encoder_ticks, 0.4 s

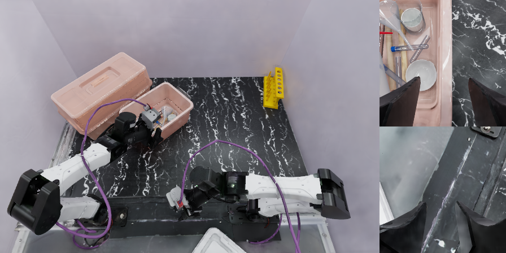R joints 78 58 34 -12 -31 -19, -16 -3 131, -37 78 -51, 91 41 -3, 39. L joints -29 73 42 0 16 9, 306 89 134, 59 -64 -50, -73 -68 0, 65. Camera -153 -28 897, 54 -3 -84, -2 -100 2
2937,2711,2439,1910,1692,1828,39,1722,2882,2526,2050,2230,2152,65

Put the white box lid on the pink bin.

3079,2700,2380,1987,1702,1836,39,1718,2881,2525,2071,2232,2151,65
